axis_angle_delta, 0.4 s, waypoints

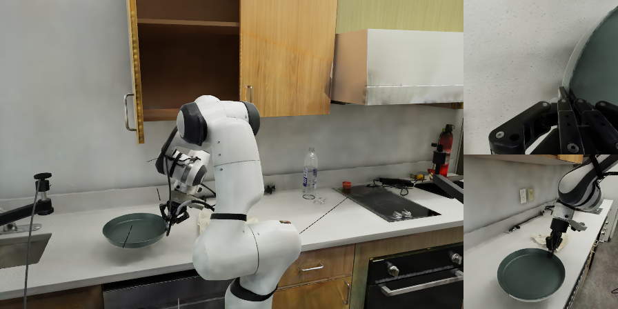R 587 196 282, -1 42 -91, -6 90 42, 4. Camera -676 157 890, 96 -17 -24, -17 -98 0

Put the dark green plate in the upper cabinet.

position: -1.5 -0.3 0.5; rotation: -0.68 0.49 0.56 1.8; gripper: 0.0
